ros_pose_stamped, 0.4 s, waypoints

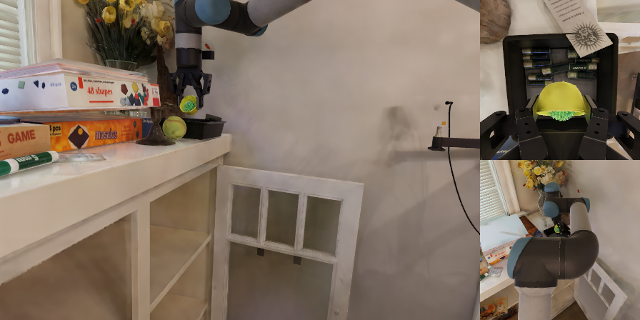R 597 -611 99, -4 -9 -100, -93 36 1, 53. Camera 458 325 103, -2 -98 -18, -100 1 6
pose: {position: {x: 0.5968, y: -0.6113, z: 0.0990}, orientation: {x: 0.567, y: -0.822, z: 0.025, w: 0.043}}
gripper: {position: 0.0529}

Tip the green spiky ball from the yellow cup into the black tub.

pose: {position: {x: 0.6088, y: -0.6122, z: 0.0788}, orientation: {x: 0.560, y: -0.807, z: 0.107, w: 0.155}}
gripper: {position: 0.0128}
